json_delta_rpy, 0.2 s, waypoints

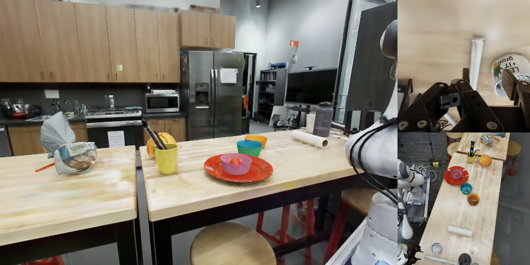R 131 -632 106, 42 -12 -90, 28 96 0, 45. Camera -40 654 330, 78 -58 -24, -60 -80 -1

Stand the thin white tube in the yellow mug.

{"arm": {"rotation": {"roll": -0.2, "pitch": 0.2, "yaw": -0.1}, "grip": 0.50}}
